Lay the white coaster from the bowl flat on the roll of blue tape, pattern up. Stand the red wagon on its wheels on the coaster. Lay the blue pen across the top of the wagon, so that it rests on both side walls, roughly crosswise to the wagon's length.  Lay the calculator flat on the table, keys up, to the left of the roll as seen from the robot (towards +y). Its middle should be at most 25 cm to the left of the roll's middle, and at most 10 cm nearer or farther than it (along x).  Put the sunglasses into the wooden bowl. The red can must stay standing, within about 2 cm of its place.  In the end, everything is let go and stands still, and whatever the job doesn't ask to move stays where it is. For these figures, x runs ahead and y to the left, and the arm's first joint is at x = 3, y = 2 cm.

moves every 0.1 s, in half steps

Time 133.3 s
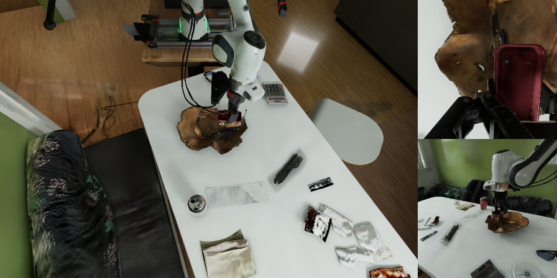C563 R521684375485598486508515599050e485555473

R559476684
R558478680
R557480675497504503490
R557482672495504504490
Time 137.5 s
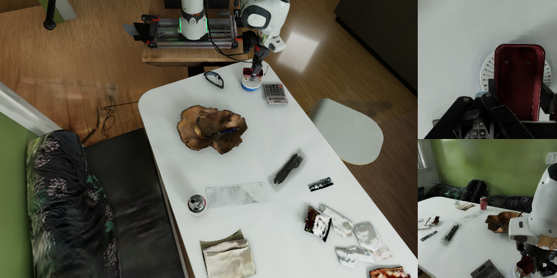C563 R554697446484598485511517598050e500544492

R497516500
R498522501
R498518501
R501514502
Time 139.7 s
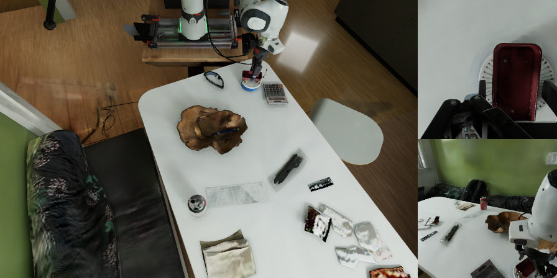C563 R554700446484598485511517598069e500545490

R506430508500500500460
R502400509501500502460
R474384480501498502460
R445382454500496503466
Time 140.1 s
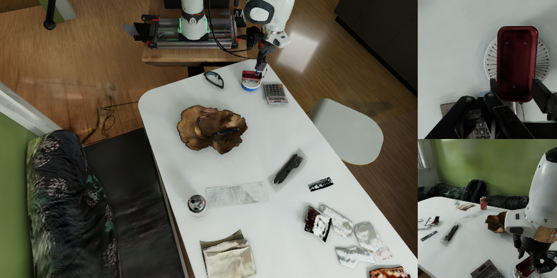C563 R558689444487598486513516598042e498541496

R411416415503492500476
R391450390505490496485
R382484377509488492495
R390506367511486486500
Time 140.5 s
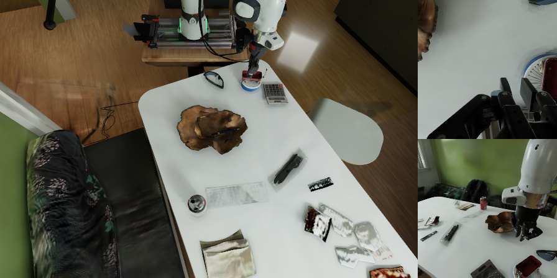C563 R543681426489598485510516598022e492539500

R404514362513484482500
R416520357515484477500
R423524354517484476500
R426526351515482475500
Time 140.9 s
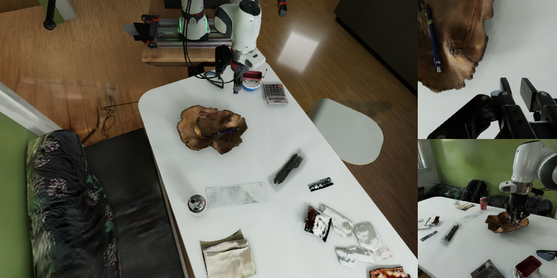C563 R527682404498599489505511599022e486542490

R428532350515482475500
R430538353517482473500
R441550360517482473500
R452558367517482473500
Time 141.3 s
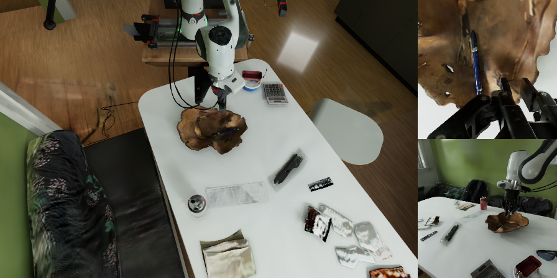C563 R511687382507600495499506600022e477552476

R470570393515484475500
R486578416514488476500
R507568448509490480500
R520554471509492482500
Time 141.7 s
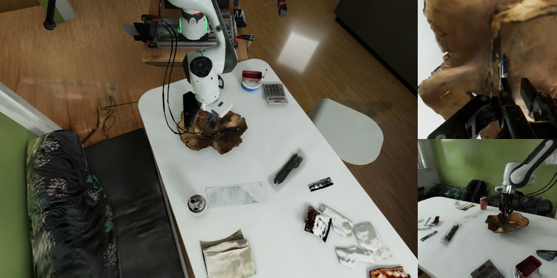C563 R505699370514599499495501600022e470565464

R523526487506492485500
R522504495504494489500
R519490498504494492500
R517486502504494492500
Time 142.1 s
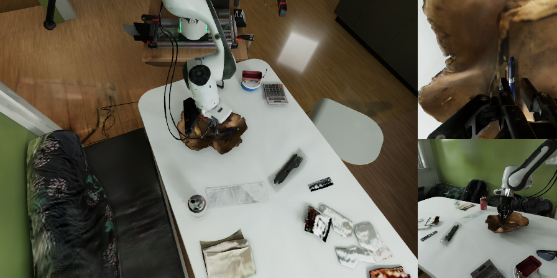C563 R506702368516599500494501600022e469569461

R514486504504494492500
R513490507504494492500
R511492507504496492500
R507494505503498495500
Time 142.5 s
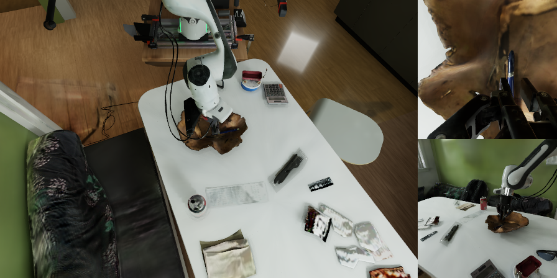C563 R508701369518598501492500600022e468569461

R503496503
hold
hold
hold
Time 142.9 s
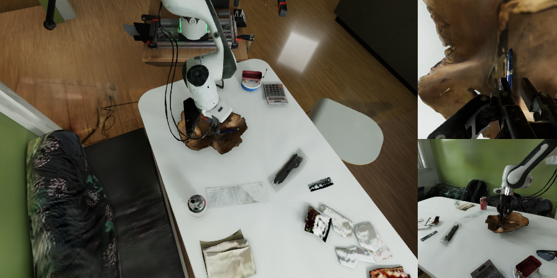C563 R508700369519598502492499600022e468569461

hold
R504512502500494500500
R507524505500488500500
R509538505500486500500
R511548504500486500500
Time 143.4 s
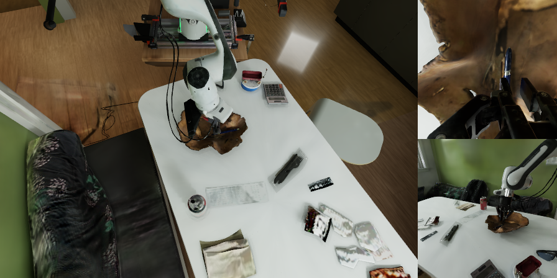C563 R509703370520598504487499599022e468570460

R509546498498490501500
R508542494498494504500
R504528489497496505500
R500516487495498507500
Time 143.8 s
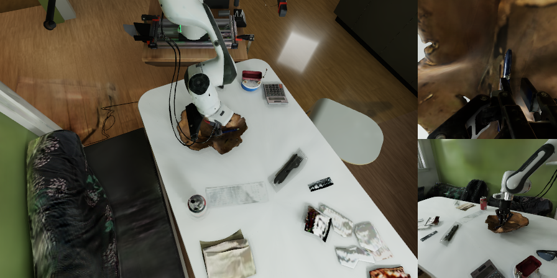C563 R511708371522597506485497599022e467574458

R497510487495498507500
R493506488495498507500
R491506489495498507500
R492506491495498507500
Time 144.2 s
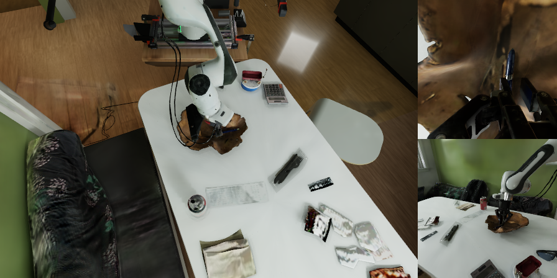C563 R511708371521598506484498599022e467575458

R494512492495498507500
R498516494495500504500
R502518496
R503518497
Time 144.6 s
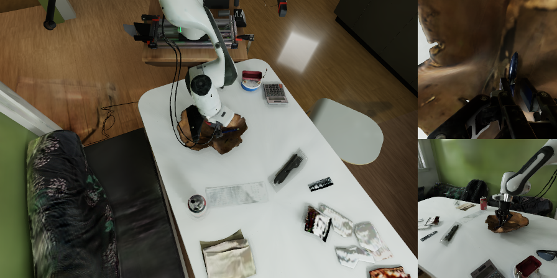C563 R511710370520598505482499598022e468575457

R500518497
R500516497
R499512496
R499506496
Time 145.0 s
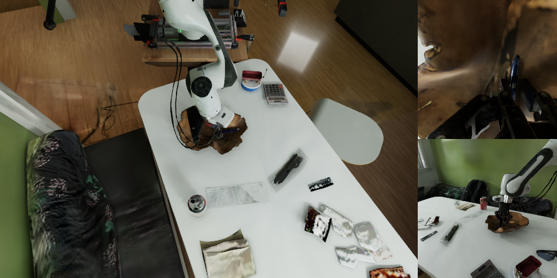C563 R511712370520598505482499598022e468577456

R499504496500504503494
R499504498500504503494
R499504498500504503495
R499504498
